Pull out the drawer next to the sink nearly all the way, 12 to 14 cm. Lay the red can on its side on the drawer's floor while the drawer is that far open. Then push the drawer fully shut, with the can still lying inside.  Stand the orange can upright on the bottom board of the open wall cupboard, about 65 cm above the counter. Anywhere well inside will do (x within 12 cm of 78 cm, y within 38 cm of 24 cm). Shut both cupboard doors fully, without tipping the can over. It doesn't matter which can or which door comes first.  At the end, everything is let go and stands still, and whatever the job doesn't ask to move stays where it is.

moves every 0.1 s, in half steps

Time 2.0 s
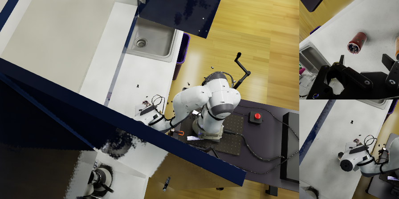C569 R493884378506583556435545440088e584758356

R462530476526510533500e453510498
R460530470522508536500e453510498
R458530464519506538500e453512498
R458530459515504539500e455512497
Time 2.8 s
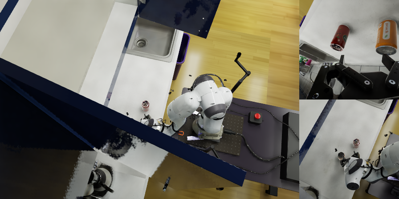C569 R483892367480569569418528449088e573761354

R463524452498498534500e464512500
R466524453496498534500e467512500
R468522452493498530500e470512500
R471520452494498528500e473512501
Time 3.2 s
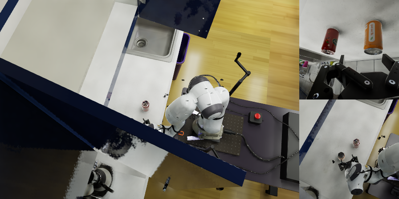C569 R480895360469566569416514448088e569762354

R473518455493496523500e476510501
R474514459491496522500e478510501
R476512465493496518500e481508502
R479508473494498515500e484506502
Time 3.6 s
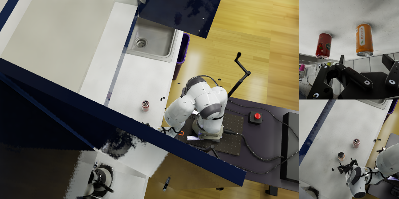C569 R478897355462564566415504447088e567763354

R483506481495498509500e487506503
R485504487495498506500e490504503
R485502491
R485502494
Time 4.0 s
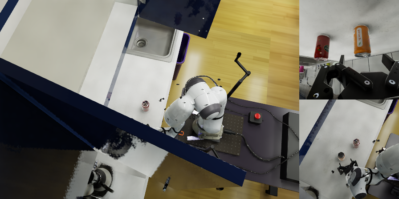C569 R478897354460564566416502447088e566763354

R486502495
R486502495
R489502496
R492502496
